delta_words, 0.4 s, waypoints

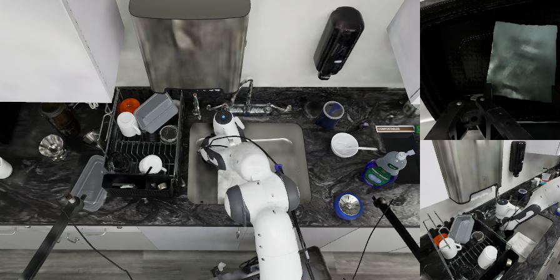R 73 1429 691, 6 99 11, -97 3 26, 67. Camera 1330, 0 89 45, 100 0 0

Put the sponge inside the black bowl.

R right 1 near 1 tipaway 0 open 15
